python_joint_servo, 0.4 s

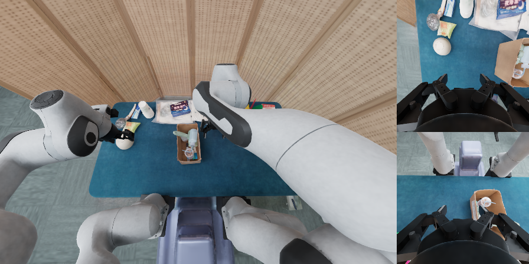R joints 2 -3 16 -124 10 94 148, 366 -81 278, -47 0 -88, -4 100 3, 85. L joints 11 -37 9 -155 6 118 -39, 322 367 290, 0 0 -100, 15 -99 0, 85. Camera 154 -3 865, 37 1 -93, 4 -100 1
right.servo_j([0.044, -0.060, 0.283, -2.173, 0.174, 1.641, 2.578])
right.gripper.move(0.085)
left.servo_j([0.190, -0.651, 0.148, -2.699, 0.103, 2.052, -0.677])
left.gripper.move(0.085)

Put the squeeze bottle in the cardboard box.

right.servo_j([0.029, -0.125, 0.267, -2.232, 0.143, 1.650, 2.549])
